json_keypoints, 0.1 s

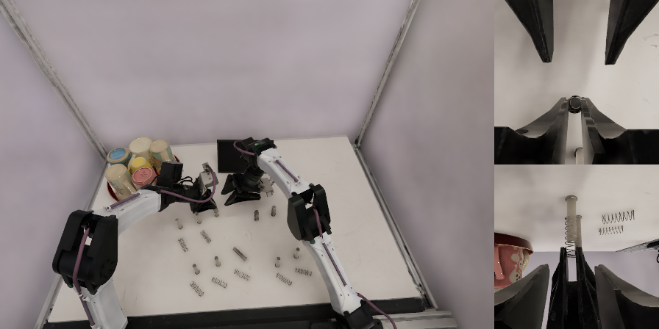R 417 18 95, -15 50 -86, -97 -24 3, 46. L 406 69 81, 22 -80 -56, -96 -28 2, 15. Camera -105 -46 859, 66 -1 -75, -5 -100 -3
{"right": {"points": [435.4, -41.5, 197.6, 449.6, 26.0, 93.9, 385.4, 9.9, 95.8]}, "left": {"points": [379.2, 165.0, 148.3, 389.1, 64.5, 81.2, 422.6, 74.4, 80.4]}}

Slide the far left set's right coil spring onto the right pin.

{"right": {"points": [431.4, -38.8, 198.4, 443.3, 29.7, 95.2, 380.0, 12.4, 97.3]}, "left": {"points": [374.7, 165.8, 130.4, 383.2, 65.9, 62.5, 415.1, 75.3, 60.7]}}
